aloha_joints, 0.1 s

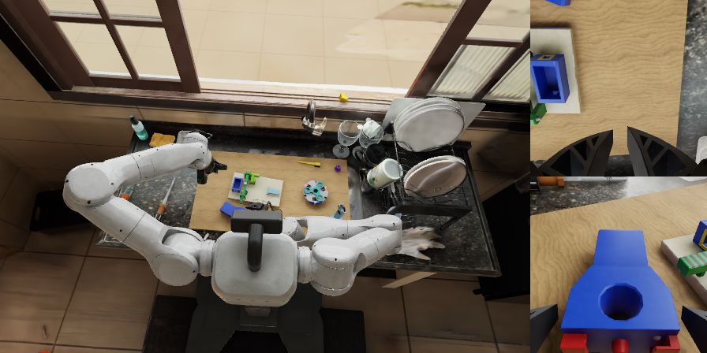R joints -43 -38 -12 -131 51 14 -25, 249 77 31, 38 78 -50, 90 -44 0, 87. L joints 123 40 -120 -122 17 -32 -44, 395 207 160, 28 -5 -96, 11 99 -2, 20. Camera -178 -25 1209, 47 2 -88, 6 -100 1
[2.151, 0.696, -2.090, -2.133, 0.303, -0.550, -0.776, 0.23, -0.747, -0.663, -0.212, -2.287, 0.897, 0.253, -0.445, 0.97]

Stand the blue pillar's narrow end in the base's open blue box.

[2.151, 0.696, -2.090, -2.133, 0.303, -0.550, -0.776, 0.22, -0.750, -0.690, -0.207, -2.268, 0.903, 0.256, -0.454, 0.93]
